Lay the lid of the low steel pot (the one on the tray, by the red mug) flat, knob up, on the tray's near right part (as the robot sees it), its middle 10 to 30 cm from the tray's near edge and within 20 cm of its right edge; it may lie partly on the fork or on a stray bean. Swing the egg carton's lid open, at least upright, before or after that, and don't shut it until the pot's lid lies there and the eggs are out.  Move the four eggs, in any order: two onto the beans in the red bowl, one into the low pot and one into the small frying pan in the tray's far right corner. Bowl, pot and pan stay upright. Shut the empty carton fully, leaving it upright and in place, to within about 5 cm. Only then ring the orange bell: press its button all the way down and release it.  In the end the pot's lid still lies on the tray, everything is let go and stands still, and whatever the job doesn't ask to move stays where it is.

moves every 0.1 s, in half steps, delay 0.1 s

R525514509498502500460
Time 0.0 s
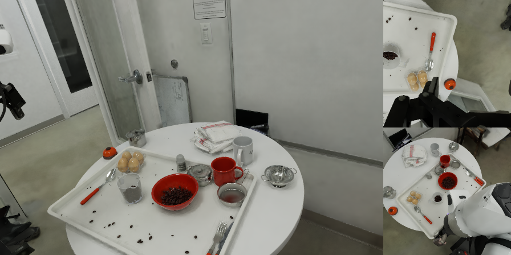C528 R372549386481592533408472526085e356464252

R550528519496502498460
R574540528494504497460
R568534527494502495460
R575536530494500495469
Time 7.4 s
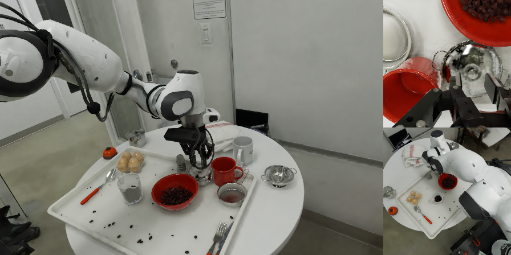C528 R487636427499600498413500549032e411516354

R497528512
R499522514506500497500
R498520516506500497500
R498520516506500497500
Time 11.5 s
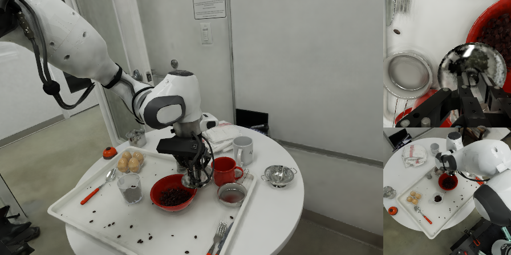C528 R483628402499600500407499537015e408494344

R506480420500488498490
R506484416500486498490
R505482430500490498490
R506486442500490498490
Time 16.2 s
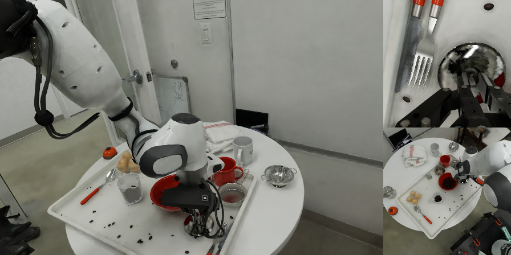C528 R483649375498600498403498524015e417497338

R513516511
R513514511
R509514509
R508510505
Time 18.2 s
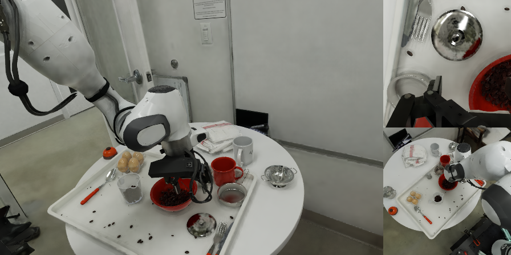C528 R479631389510599500403510522081e404487341

R440466516493504485500
R446468521493504485500
R438464532494502481500
R447468525495502485500
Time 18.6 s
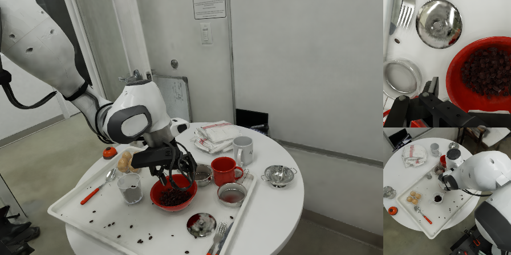C528 R470628396517599497404517521085e395484345

R443470530495502485500
R440470532495504485500
R438470540496504481500
R451474527495504485500
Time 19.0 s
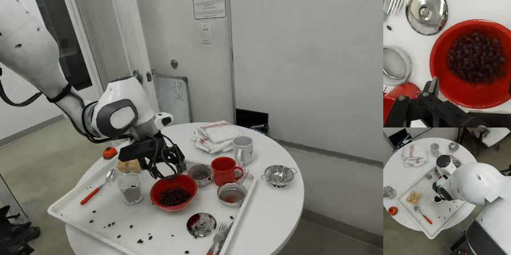C528 R462625403523597496405524520085e386484348

R447478531495502485500
R448482533496502483500
R446484541494504481500
R457488528494504483500
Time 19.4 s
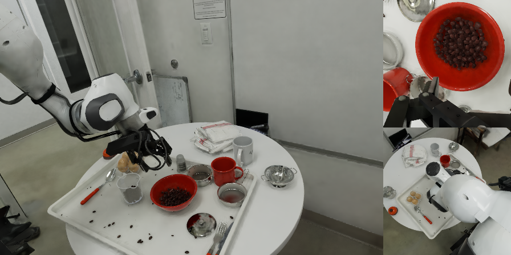C528 R453623411530595496406530519085e377484351

R454490534494504483500
R456490540492504481500
R453488550492504479500
R466488539492504483500
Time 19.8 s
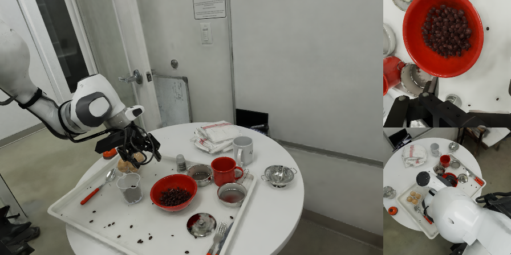C528 R445623417535594496408535518085e369485353

R462490542492504483500
R463490547492504481500
R456488554492504477500
R468488541494504481500
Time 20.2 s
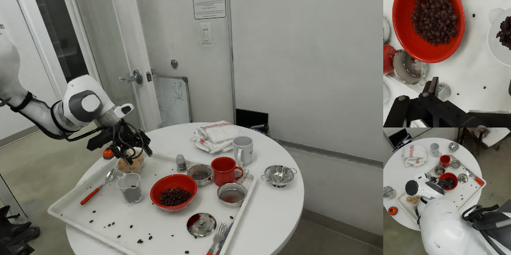C528 R436622426541591494410541517085e360489356

R463490545494504479500
R463490547492504477500
R458488556492504475500
R470486543494506479500
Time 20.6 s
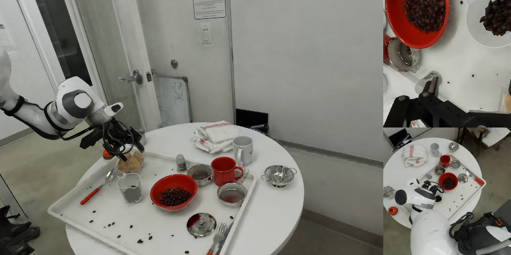C528 R428623434547588493413547515085e353493358

R467488547494504477500
R465488551494504475500
R458488560495504473500
R469488547496504478500
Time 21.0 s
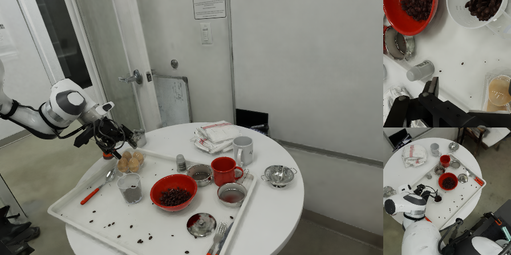C528 R420624441552585492416553514085e347499360

R467490551496504476500
R467490553494504475500
R462490558495504473500
R469488549496504476500
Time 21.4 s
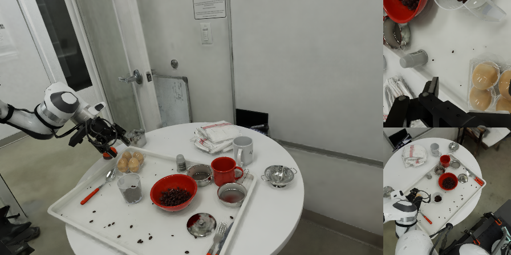C528 R413625449557581491419558512085e343505362

R471492545498504478500
R480494538498504478500
R484494535498504480500
R487492529498504480500
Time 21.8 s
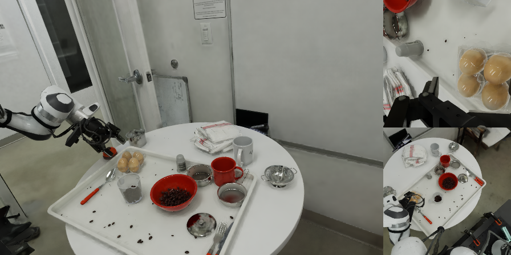C528 R407627455562578490423563511085e340513364

R489490525500504482500
R490488521500504484500
R492486517500504484500
R492484515500504484500
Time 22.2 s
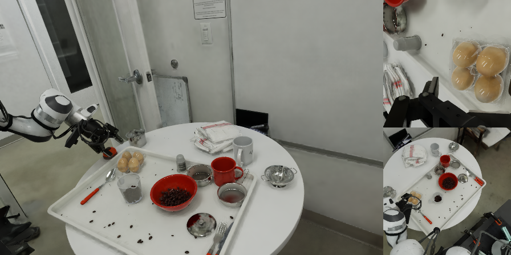C528 R404629459565576490425565510085e339518365

R492484515500504484500
R495484514499504486500
R497484510501504486500
R501482506501504488500
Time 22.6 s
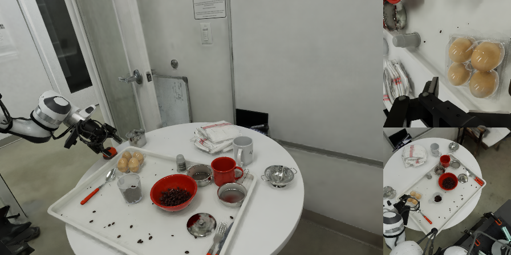C528 R402629461566574489426567509085e339521365

R506480503501506488500
R506476499501506490500
R508476499501506490500
R508476499501506490500
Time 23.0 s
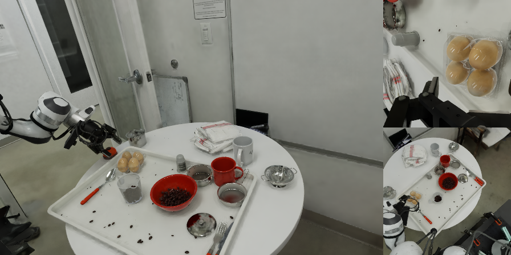C528 R402630461567574489427568510085e339522366

R506480501501504492500
R502486500501502494500
R500492498
hold
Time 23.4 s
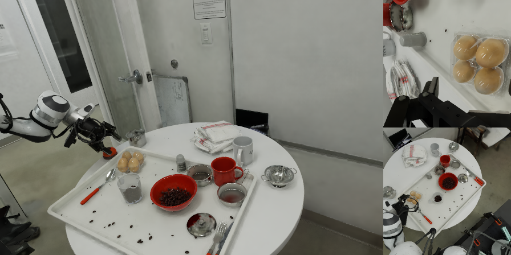C528 R403627462569571488430570511085e339522366

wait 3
R508528499
R518558500500498500500
R522570502
R523576506
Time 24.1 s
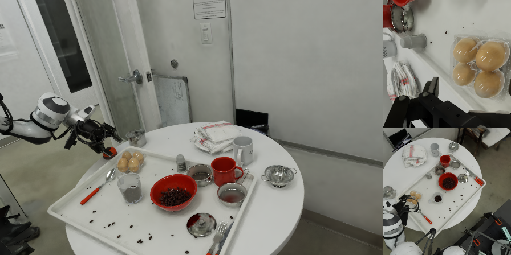C528 R404630460570570487431572511085e339524366

R521576514504496502500
R520560516504496504500
R518544518505496507500
R518528518505498509500
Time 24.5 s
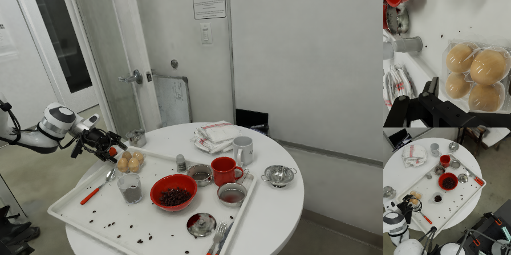C528 R408638459572568487433573510085e340530367

R517516516505498509500
R513504515505498509500
R507494513503498508500
R503486512503498508500
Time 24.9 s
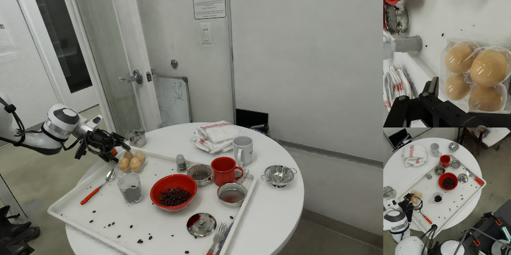C528 R410639460572568487433573510085e341531368

R501478510503496508500
R505464509501496508500
R508454505501496508500
R516442498499496508500
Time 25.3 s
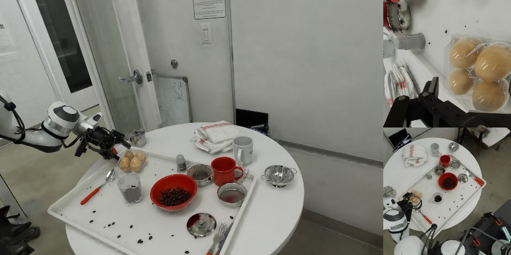C528 R411636461572568488433573512085e342530368

R523432492499498508500
R538428486499496514500
R548428481500496520500
R563436478501496526500
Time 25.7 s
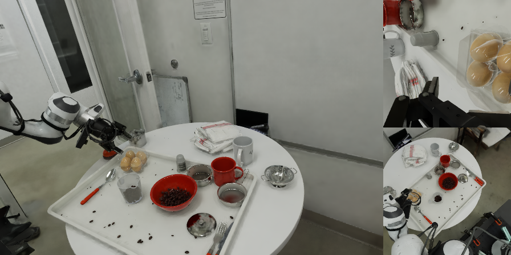C528 R416627462572569488433573512085e343524367

R573444477503496532500
R558462480503496530500
R558480480503496532500
R554494481505494535500
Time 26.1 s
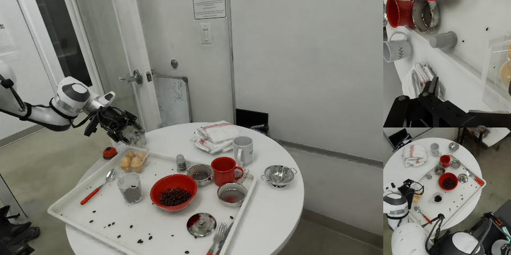C528 R428617459567574488427568513085e349514367

R552502485507494535500
R552510487507494535500
R545514490507496533500
R535516495507496529500
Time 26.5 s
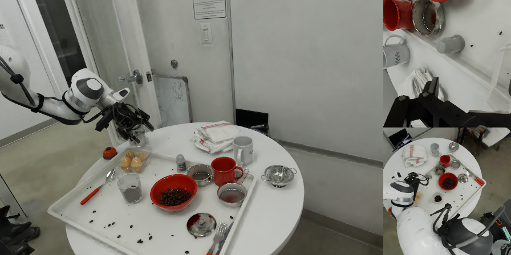C528 R439617456558581489421559513085e358510367

R526514501508494525500
R518506506508494521500
R511498509508494519500
R507492511506494517500
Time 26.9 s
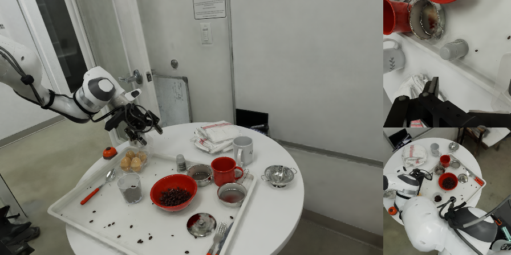C528 R446619454552585489416553514085e365509367

R505488513507494515500
R507488513507494515500
R507488511507496515500
R509490509507496515500
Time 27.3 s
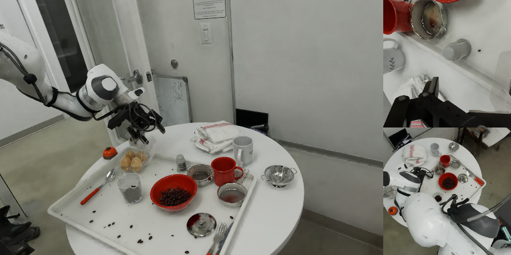C528 R448618454550586489415551513085e367508366

R505492511507496513500
R499494510507496513500
R493496511507496511500
R491496513507496511500
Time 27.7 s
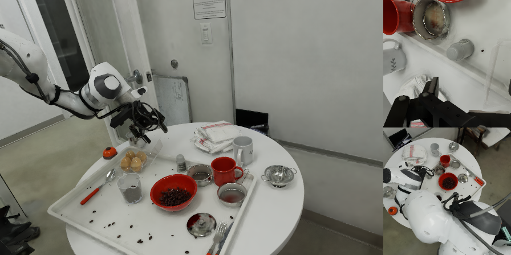C528 R450618454549587490414550514085e369508366

R491496513507496511500
R491496511507496511500
R495494510505496509500
R500494504503496506500
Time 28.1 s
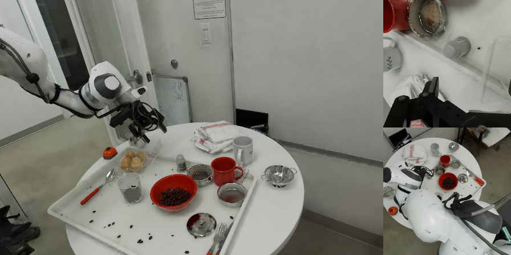C528 R449618455546588491413547514085e370507366

hold
hold
R496506496
R496506496
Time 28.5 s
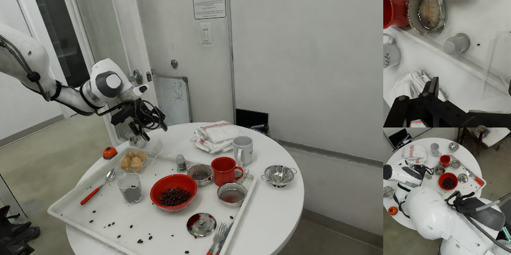C528 R450617456544589493412545513085e371506365

R496504496
hold
hold
hold
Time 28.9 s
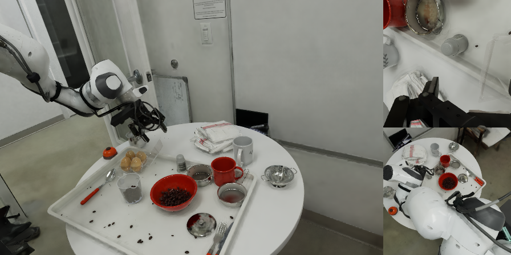C528 R449618455544590493411544513085e371506365

hold
R474502499504514504469
R450506501509528511469
R428512499510542517472
R416514496510548521482
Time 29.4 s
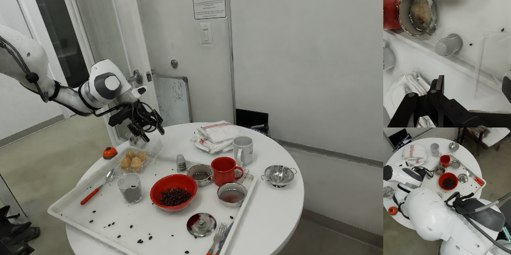C528 R446618456541591494411541520068e370506365

R412514495510550521491
R414514495512552521500
R416516494512552523500
R416518492510552523500
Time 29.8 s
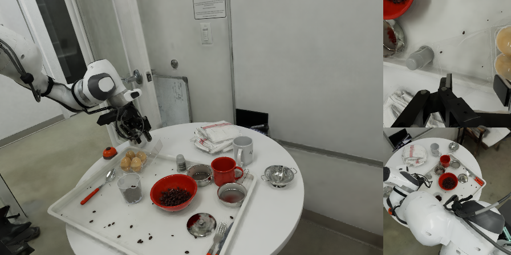C528 R433621457529596493414529543054e369505365

R419520490510552523500
R419520490510552523500
R441514488504538517500
R447514491505536515500
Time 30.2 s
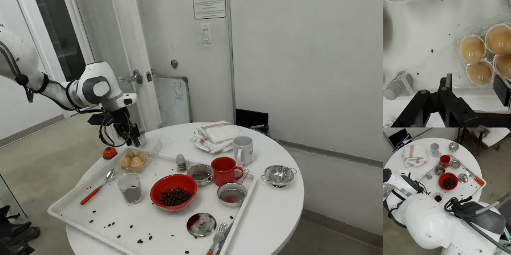C528 R421624457516599495424516563054e368503364

R453514491505534515500
R454516493507534515500
R468512495505526511500
R476514498505522509500
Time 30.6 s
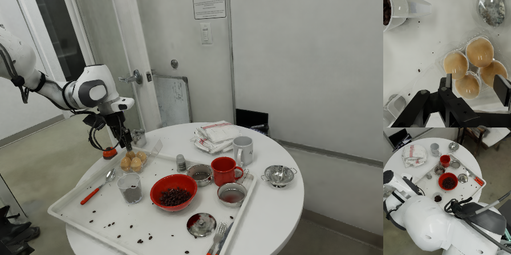C528 R413627457508600496433508574054e367502364

R482516498503520506500
R484516498503520506500
R486516499503520506500
R488516501503518506500
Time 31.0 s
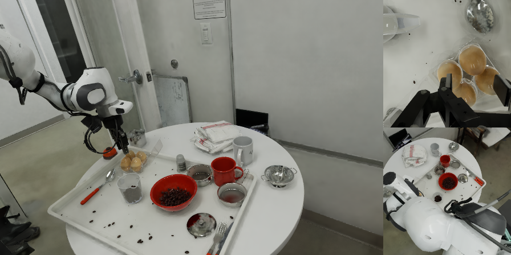C528 R410628456504600497439505579054e367502364

R488516501503518506500
R490518501505518507500
R494514501504514504500
R500510502502512504500
